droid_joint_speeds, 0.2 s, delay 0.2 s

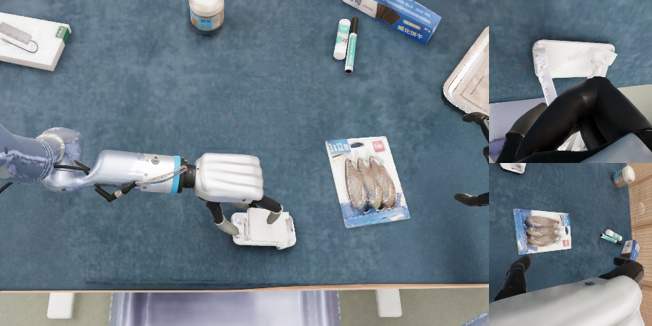R joints 4 -72 3 -90 -95 92 -8, 330 -345 213, 52 41 -75, 82 3 58, 105, tips 15 71 136, 9 159 139, -6 83 88, -24 75 84, -40 78 72. L joints -67 -103 9 -51 120 68 -41, 263 -35 81, -43 -35 -83, 23 -93 27, 48, tips -17 89 123, -6 128 144, 6 79 94, 21 77 75, 36 81 62. Camera -1 1 870, 43 -3 -90, 2 -100 4

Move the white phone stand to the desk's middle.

[0.00, 0.00, 0.00, 0.00, 0.00, 0.00, 0.00, 0.00, 0.000, 0.000, 0.000, 0.000, 0.000, 0.000, 0.000, 0.000, 0.000, 0.000, 0.000, 0.000, 0.000, 0.000, 0.000, 0.02, -0.08, 0.01, 0.13, 0.01, 0.03, -0.03, 1.00, 0.000, 0.000, 0.000, 0.000, 0.000, 0.000, 0.000, 0.000, 0.000, 0.000, 0.000, 0.000, 0.000, 0.000, 0.000]
